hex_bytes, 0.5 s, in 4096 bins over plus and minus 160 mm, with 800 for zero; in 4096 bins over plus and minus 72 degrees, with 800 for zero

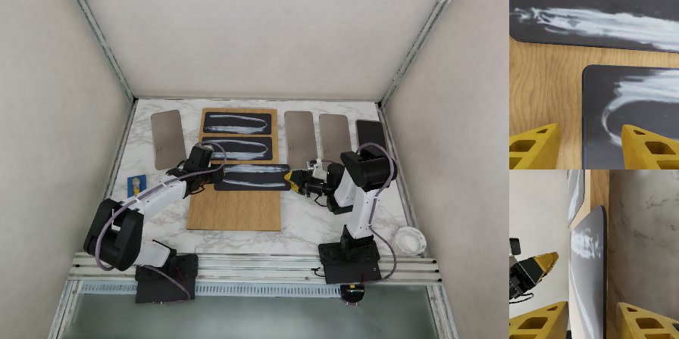R 134 929 484, -91 22 35, 24 97 0, 32. L -140 891 494, 20 80 57, 97 -23 -2, 40. Camera 979, 1 87 49, 100 -1 0

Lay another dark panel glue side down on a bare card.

7FA7FC8077F07FF803FFF8788108377047F77C5A90
